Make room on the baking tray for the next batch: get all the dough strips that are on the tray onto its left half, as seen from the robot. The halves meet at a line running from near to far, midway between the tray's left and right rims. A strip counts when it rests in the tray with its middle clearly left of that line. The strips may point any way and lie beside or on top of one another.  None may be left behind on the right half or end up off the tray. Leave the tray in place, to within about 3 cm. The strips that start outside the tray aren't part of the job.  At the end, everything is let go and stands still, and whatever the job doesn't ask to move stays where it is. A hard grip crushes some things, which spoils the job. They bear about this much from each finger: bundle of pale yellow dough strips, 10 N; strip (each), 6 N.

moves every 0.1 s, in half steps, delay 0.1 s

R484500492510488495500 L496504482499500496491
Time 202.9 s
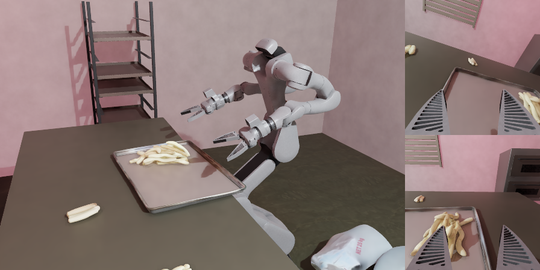C520 R474660761411534470467498595119e633623795 L519661637412536470459471586119e668621704

R469502485520478490500 L492508463501502490491
R459494477525472490500 L486504455501502490486e469578438
R456490474524470491500 L481498457499502491491e467578425
R454486475524470491500 L480502461497504490486
R453486477526472492500 L480502461499504491491
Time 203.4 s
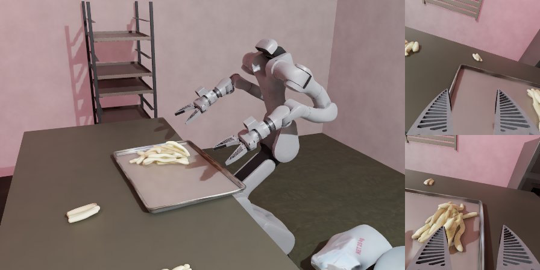C520 R468663758422549461448485584120e610643807 L518664628415545471457474586097e662634694

R454486480526472492500 L482502462501504492487
R455490482526472492500 L482504462500502489492e443560421
R453492488529472491500 L482506462500502489486e445548415
R453494494533474490500e304360641 L486510461498504489491
R453496496536470487500e309338617 L485510463500504489486
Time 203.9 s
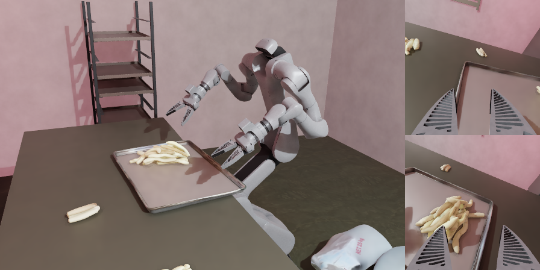C520 R460663752437562454429477566120e566645828 L515666619419553473457478587073e649648677

R444490497540466489500e316316595 L490514463498502489491
R439484500539466492500e345312560 L493516459496502486486
R449492495535468491500e380326528 L494516464498502487491e497474406
R458496492530470492500 L493516459498502487486e494472413
R458492492528472493500 L491516465498502489492
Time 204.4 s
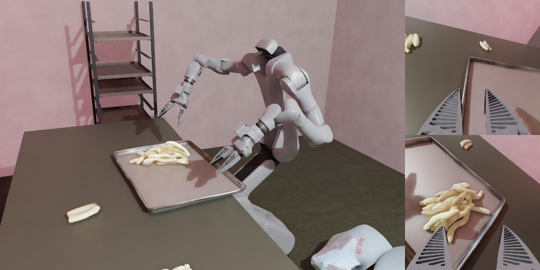C520 R452666750458581459411473537120e533611844 L513671611425561475456482588048e646646655

R450482493527472497500 L490516469498502489487
R444472485527468497500e393516435 L490518473500502489491e495460428
R443470476532462494500e383514421 L492518474500504487486e504446423
R442470467535456491500e379498411 L497522473498502487491
R444474468539454490500e378480407 L495522473498502487486
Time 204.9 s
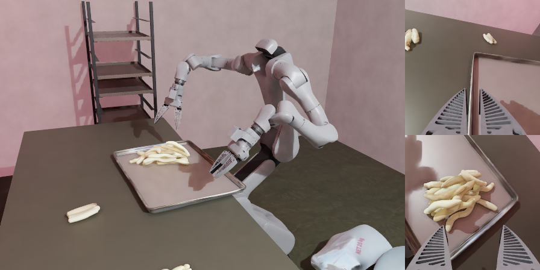C520 R448672751472590467404477517120e519605838 L511675605431568477457486589025e643638638

R444476472541452491500e385464405 L491518478500502489491e494444439
R447482477543450492500e395454406 L491520476500502489490e497432435
R448488484541452493500e408432413 L496526482500502487495
R454496486536458494500e423422422 L495526483500502487500
R453498484529464497500e438424428 L494522481500502489500e481440451
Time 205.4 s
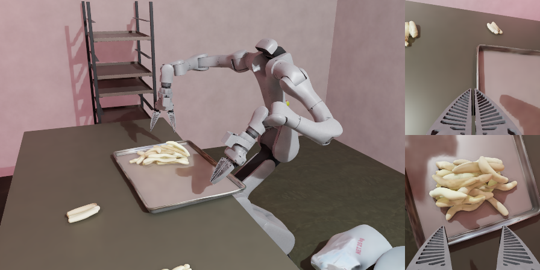C520 R445678749491599485402489485120e501602823 L509681601437575478457490590003e641628626

R459502479522468497500 L491520482500502489500e484430450
R477522481522470493500 L496528488498502487500
R490540486514482496500 L496528486498502487500
R492542487504492501500 L495520485500502489500e472442465
R499534496e496490492 L494510487500500494500e483442471
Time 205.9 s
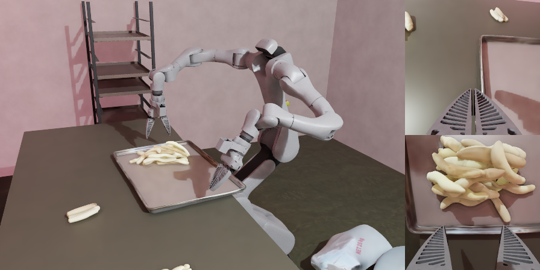C520 R438685747497600505409500459120e490591807 L508688597446581480458495591003e634616616

R504536501e496484494 L498516493500500494500
R492520493 L500520500500502494500
R498522495 L497514497500502494500
R504524499 L495508496e482464485
R506524500e496488492 L494506494499500496500e484464486
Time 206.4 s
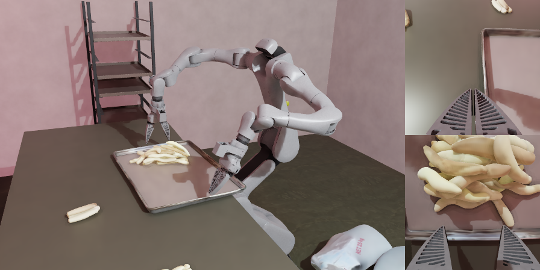C520 R437693747496600506409499459120e490590806 L508692596450584480459497591003e630608611

R504520499e494482492 L499512497
R494504494 L498508495
R496506494 L498504495499500497500
R503512499 L497506497e484484492
R504514499 L495504496501500496500
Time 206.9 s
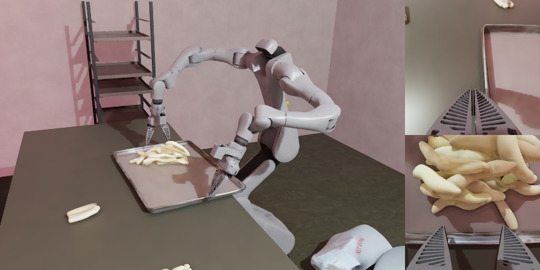C520 R437696747497600506409499459120e489589805 L508694596453586481460498592003e627604609

R504514499e496486492 L498508499
R504510499e496484494 L497500497
R494494494
R498496495
hold
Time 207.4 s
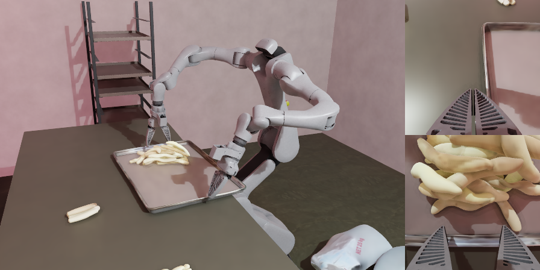C520 R438698747497600506409500459120e489588804 L507695596454587481460499592003e625601608

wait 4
R499504502 L497504501
R497506503 L497508503
R495510507 L495510502
R497514508 L496510501
R499514508 L496508501
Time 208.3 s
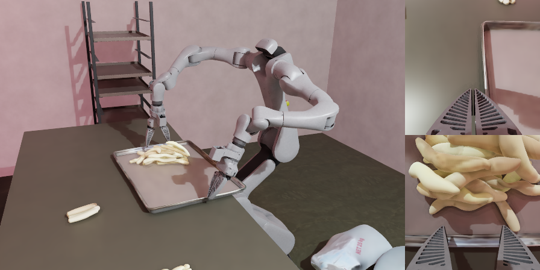C520 R437699747497600505409500459120e489588804 L507697596454587482460498592003e624601608

R499512508e499492497 L496508501
R497512508e498490495 L496508501e497518501
R491506501 L496508499e497520503
R493508502 L498508499
R498512506 L500510500
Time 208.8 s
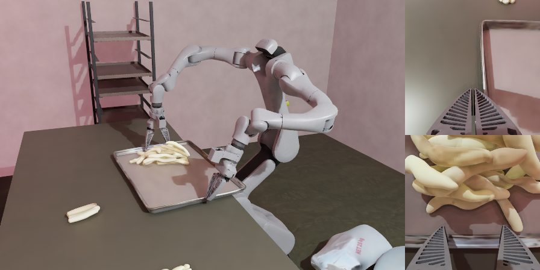C520 R436702748497600506409500458120e489587803 L505699597454587482460498591003e624604608

R500514506 L500510500
R500514506 L498508499
R500514506 L496506499
R500514506 L498508499
R498514506 L499510497
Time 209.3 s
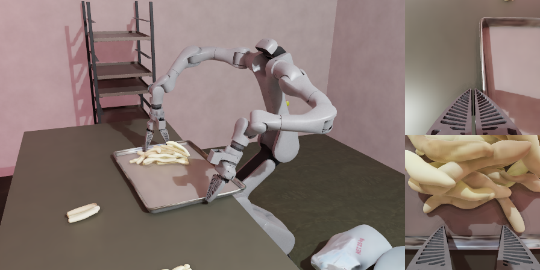C520 R436704749497600505409500459120e489588803 L505701598454587481460498592003e623605608

R497516508 L498512499
R498512506 L498508499
R501510504e498496495 L498506499
R499512504e498496495 L499510497
R496504499 L501508498
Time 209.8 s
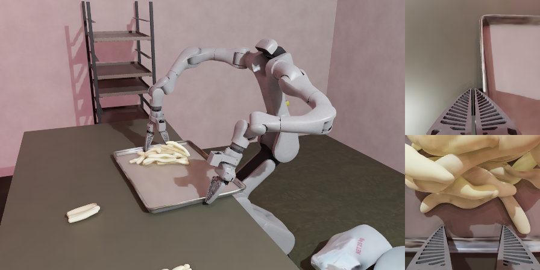C520 R436707750498600506409500459120e489589803 L505703598454587481460498592003e622606608

L500504500e501514503
R501504503 L500504500e501514503
R501504503 L501504498
R501506503 L503504497
R502506501 L504502499
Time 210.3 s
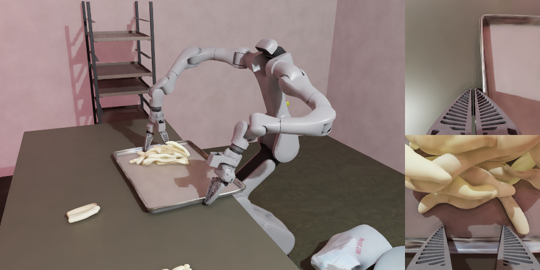C520 R435707749497600506409500458120e488589802 L504704598453587481459498591003e622607608

R502506501 L504502499
R502506501 L504502499
R502506501 L504502499
R500500500 L500500500
hold
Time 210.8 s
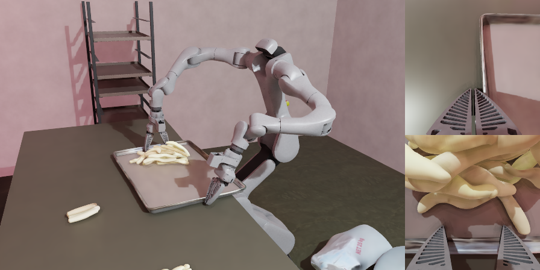C520 R435708750497600506409500459120e488589802 L504704598454587481460498591003e622607608

hold
hold
hold
R500498500 L501502504
R501496498 L500502506
R505496491 L499500508
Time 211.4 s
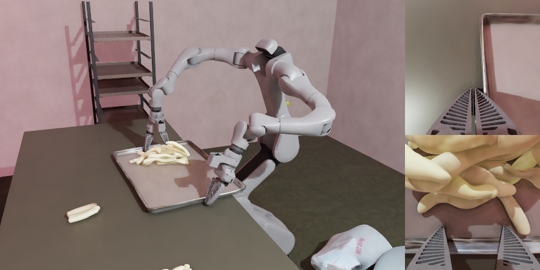C520 R435708750497600506409500459119e488589802 L504705598454587481460499591003e622607608

R506496483 L497500508
R507496479 L498500506
R507498479 L496498505
R509498480 L496498505
R509498480 L496498505
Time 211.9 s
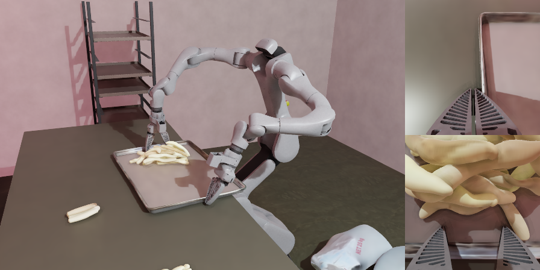C520 R437707746497600506409500458119e488589800 L505705599454587481460499592003e622608608

R508498477 L496498505
R509500480 L496498505
R509500480 L496500505
R509500480 L496500505
R508498477 L496500505
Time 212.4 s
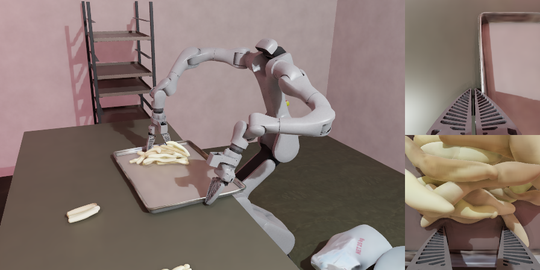C520 R439707742497600506409500458119e487589798 L504705599455587481460499592003e622608608

R508498477 L496500505
R508500477 L496500505
R510500476 L496498505
R512498472 L496498505
R512498472 L496500505
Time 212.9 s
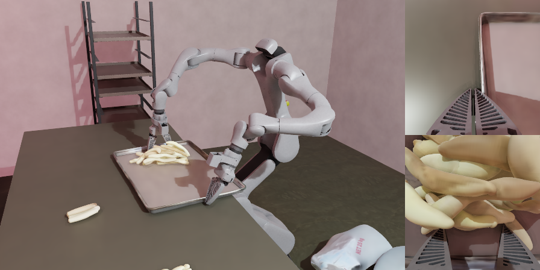C520 R440707738497600507409500459119e486590795 L504705599454587480460500592003e622608608

R512500472 L496500505
R514500471 L498500506
R515500469 L498500506
R514498471 L496498505
R514498473 L496498505
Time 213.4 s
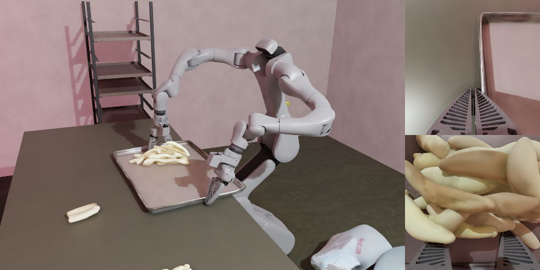C520 R442707734497600507409500459119e486590792 L504705599454587480460500591003e622608608

R514500471 L498500506
R515500469 L498500506
R518500468 L498500506
R518500468 L498500506
R517500470 L498500506
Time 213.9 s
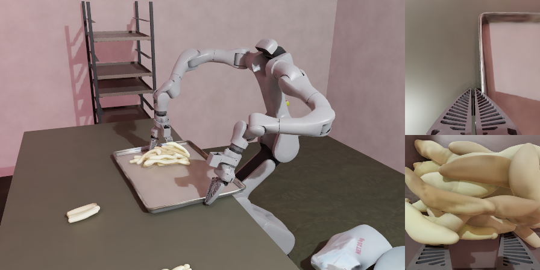C520 R444707730496600507409499459119e485591789 L504705599454587480460500591003e622608608

R518500468 L498500506
R519500471 L498500506
R518500472 L498500506
R519500471 L498500506
R520500467 L498500506
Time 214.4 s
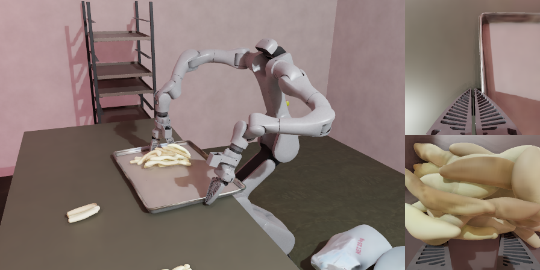C520 R445707726496600507409499459119e485591786 L504705598454587480460500591003e622608608

R518500468 L498500506
R518500468 L497500508
R519500471 L497500508
R520500467 L497500508
R519500471 L497500508
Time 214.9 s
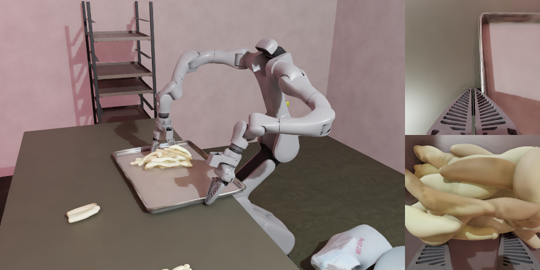C520 R447707721496600507409499459119e485592782 L504705598454587480459500591003e622608608

R519500469 L497500508
R521500465e503514486 L497500508
R519500469e503516486 L497500508
R515500476 L497500508
R514500477 L497500508
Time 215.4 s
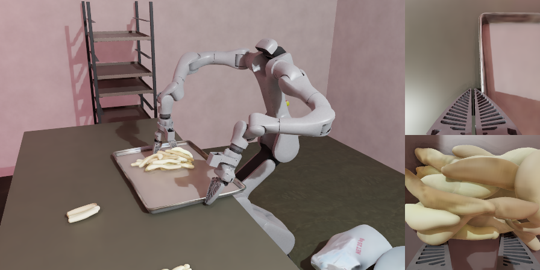C520 R450707716497600506409500459119e485594779 L504705598454587480459500591003e622608608

R517500470 L497500508
R518500468 L497500508
R518500468 L497500508
R520500467 L497500509
R519500469 L497500509
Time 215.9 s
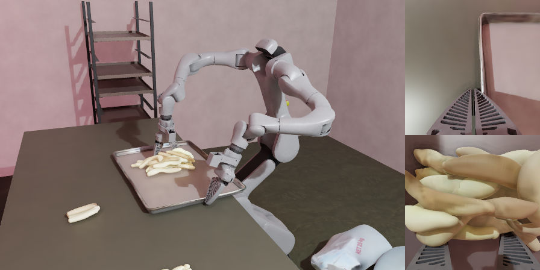C520 R451707712496600507409499459119e486595775 L504705598454587480459500591003e622608608

R520500467 L497500509
R519500469 L497500509
R521500469 L497502509
R521500469 L499502510
R521500469 L499500510
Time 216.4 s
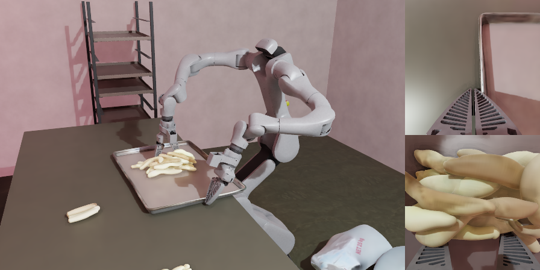C520 R453707708496600507409499459119e486596771 L504704598455587480459500591002e622608608

R521500469 L497500509
R522498467 L496502511
R521498471 L496502511
R521500471 L498502512
R518500472 L499502510
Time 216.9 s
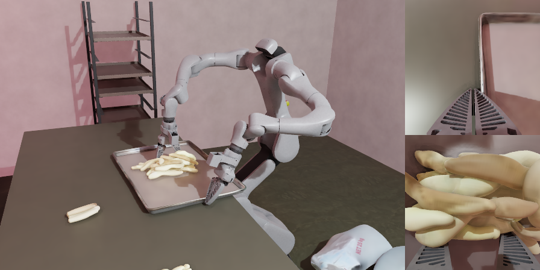C520 R455707703496600507409499459119e487597767 L504704598454587480459500591002e622608608

R519500471 L499502510
R522500467 L498502512
R522500467 L498502512
R521500469 L498502512
R522500467 L498502512
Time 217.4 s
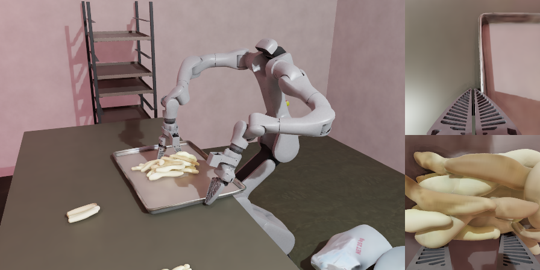C520 R457707699496600507409499459119e488598763 L504704598454587479459500591002e622608608

R500500500500500500500 L500500500500500500500
R500500500
R495500513
R495500509
R495500507e499498504
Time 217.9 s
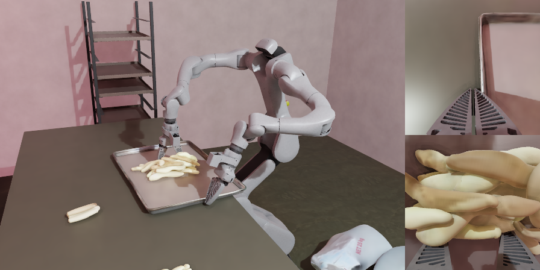C520 R457707699496600507409499459119e488598763 L504704597455587479459500591003e622608608

R496500505
R496500505
R497500503
R497500503
R494496511506500502500
R490494518509500503500
R491492514509500503500
R494494498
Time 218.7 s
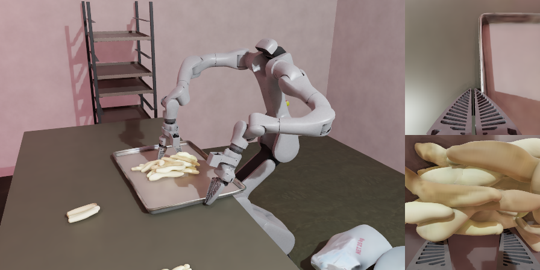C520 R457707702496599511409501459119e488597762 L504704598454587479459500591003e622608608

R500496487
R503498484
R506500483
R507500481
R509498480
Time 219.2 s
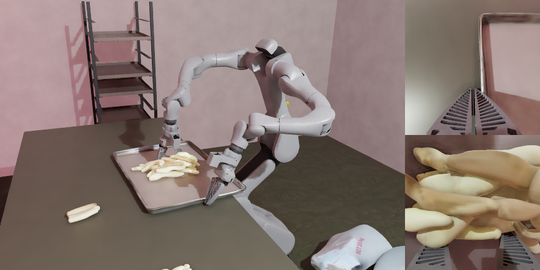C520 R457707699495599513409501459119e489597758 L504704598454587479459500591003e622608608

R510498476e505492479
R512498472e505492479
R513498469
R516498467
R517500470
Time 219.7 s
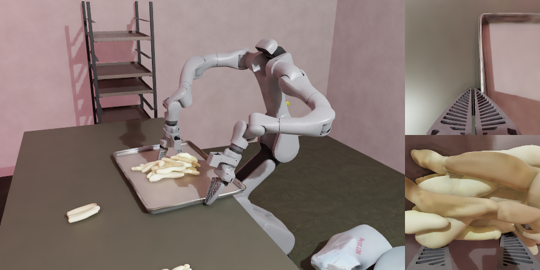C520 R458707696494599513408500460119e491596754 L504704597454587479459500591003e622608608

R519500471
R521500469
R521502469
R522502467
R522502467
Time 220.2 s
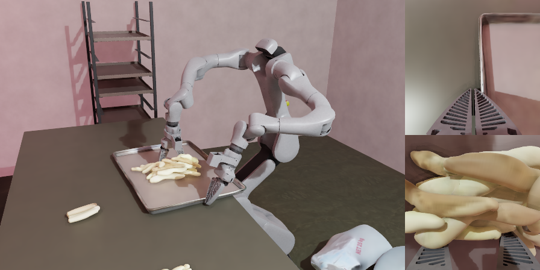C520 R459707692494599514408499460119e493597750 L504704597454587479459501591003e622608608

R525500466
R525500464e510494478 L501502504
R525502464497496497500e512494477 L501502504
R525500466497496497500 L501502504
R526500462495496496500 L500502506
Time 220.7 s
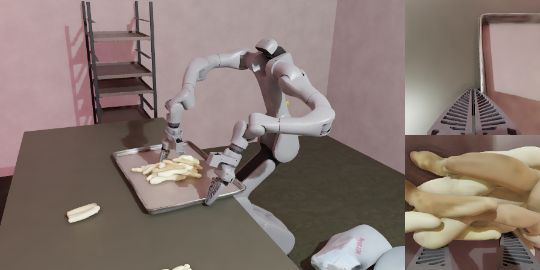C520 R461706688493599514408499461119e495597745 L504704597454586479459501591002e622608608

R525502466 L500502506502500501504
R525502466 L500502506502500501504
R526502467 L500502506502502501505
R526502467 L500502506501502498505
R526502467 L502502507501502498505
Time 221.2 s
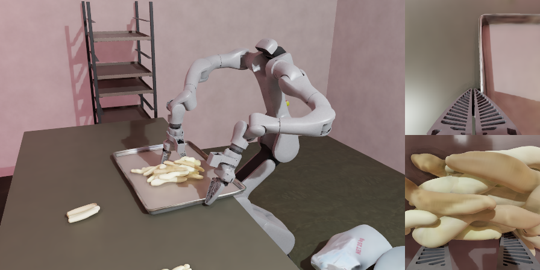C520 R463706683493599513408499461119e498598741 L504704597454586478459501591001e622608608

R526502467 L502502507503500499505
R524502468 L502502507502500501505
R523504470 L502502507502502501505
R523504472 L501502509502502501505
R523504472 L499502508503502499505
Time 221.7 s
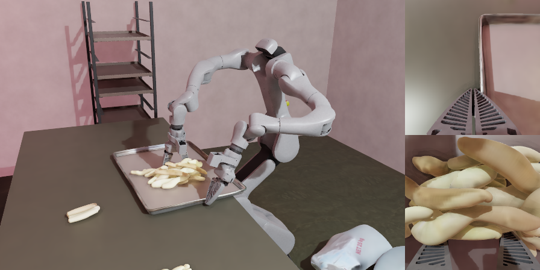C520 R465706678494599513408499461119e502600737 L504704597454586478459501591001e622608608

R523504470 L499502508503502499505
R525504471 L501502509503502499505
R525504471 L501502509503500499506
R525504471498496495500 L501502509503500499506
R525504471498496495500 L501502509502502501505
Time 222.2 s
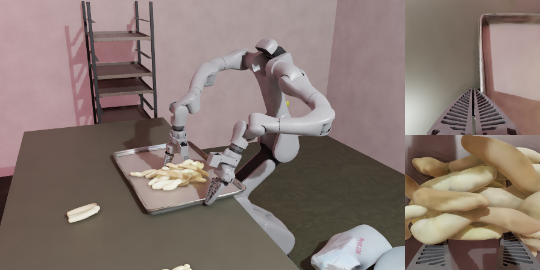C520 R467706674494599512408499461119e506602732 L504704596455586478458501591001e622607608

R525506471497496497500 L501502509502502501505
R525506471495496496500 L501504509502502501506
R528506469494496494500 L500502511503502499506
R529506466492496493500 L500504511503502499506
R500500500500500500500 L500504511503502499506
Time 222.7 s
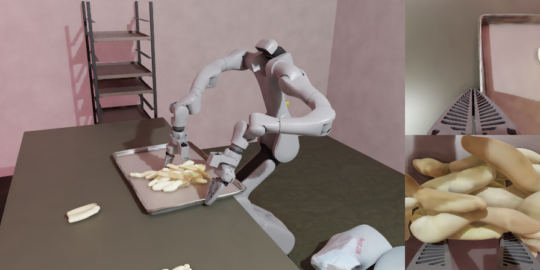C520 R468706671494599512408499461119e509603730 L504704596454586478459501591001e622607608

R500500500500500500500 L502504511503502499506
R496500511 L502504511503502499506
R497498508 L502504511503502499506
R496496505e492494506 L502504511503502499506
L503504510503502499505
